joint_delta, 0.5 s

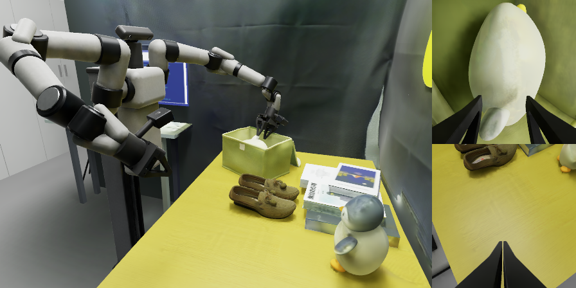R joints -75 100 -83 -92 55 -11 -67, 379 -408 301, 37 63 -68, 86 -51 0, 1. L joints -74 49 -79 -60 36 42 -82, 461 336 165, -26 -42 -87, -59 -64 49, 44. Torso joints 600. Base. Camera 668 -887 567, -32 88 -34, 94 34 0

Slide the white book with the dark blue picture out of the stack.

R491365495389480671699499 L476495506533467500438498 B500500500
